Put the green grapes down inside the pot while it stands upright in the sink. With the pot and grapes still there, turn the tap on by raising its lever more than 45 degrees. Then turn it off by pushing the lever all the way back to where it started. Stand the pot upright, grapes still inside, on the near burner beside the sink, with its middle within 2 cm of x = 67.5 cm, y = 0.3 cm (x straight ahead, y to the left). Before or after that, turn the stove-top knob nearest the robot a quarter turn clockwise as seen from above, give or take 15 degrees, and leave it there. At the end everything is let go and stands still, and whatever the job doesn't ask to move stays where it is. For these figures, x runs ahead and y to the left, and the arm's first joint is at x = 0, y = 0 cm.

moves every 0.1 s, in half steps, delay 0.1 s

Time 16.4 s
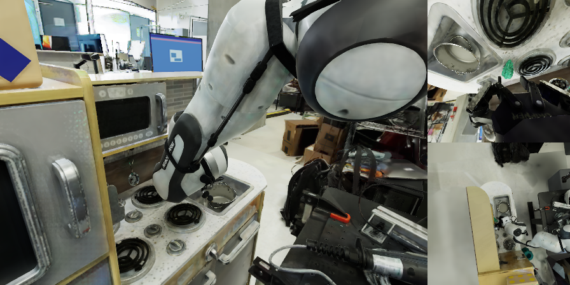C522 R472611423484583554404500472057e535495314

R504498496
R504498496
R504498496
R504498496
R500516508
R497532517
R496542524
R492548528
R489548528
R488544527
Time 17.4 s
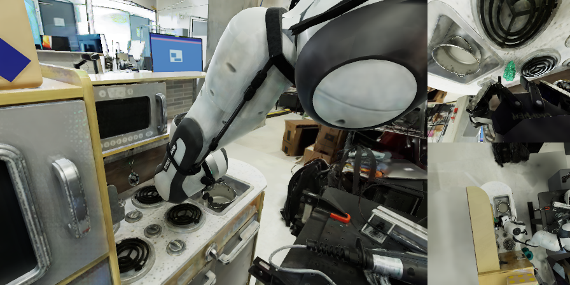C522 R473615425485583553404499473057e536499316

R485540524
R485534521
R485530519
R488530519
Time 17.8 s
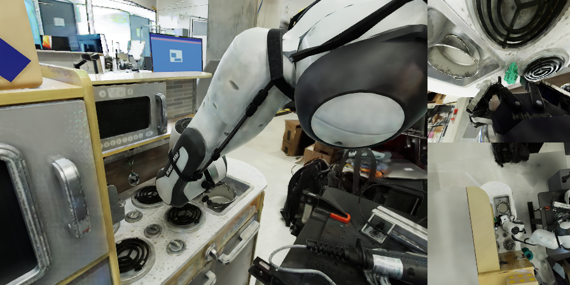C522 R472618427485583553404499474057e537503318

R488530519
R490526516
R493522513
R493518510e513520518
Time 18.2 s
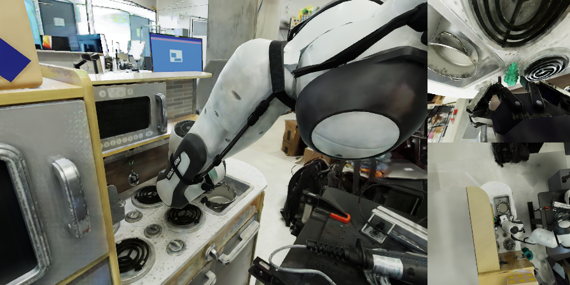C522 R471620429484583553404499474057e538506320

R493516507
R494514506
R494514503
R496514501
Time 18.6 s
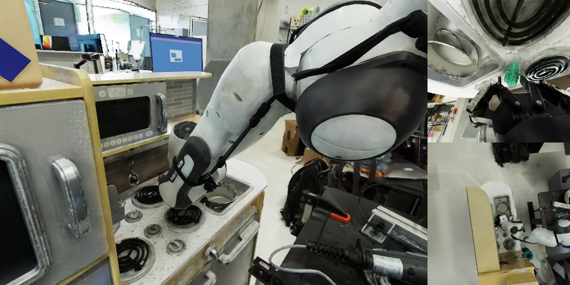C522 R471620429485583554404500473057e539507320

R497512500
R497508500
hold
hold
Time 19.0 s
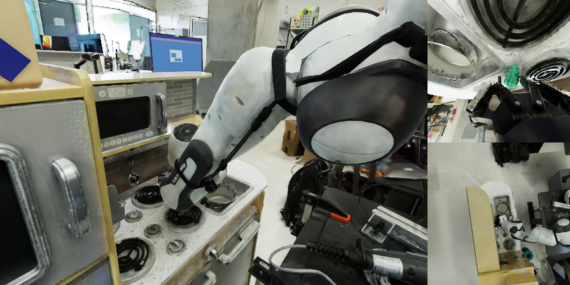C522 R470622430485583553404500472057e540509322

hold
hold
hold
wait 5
R503498500501500499460
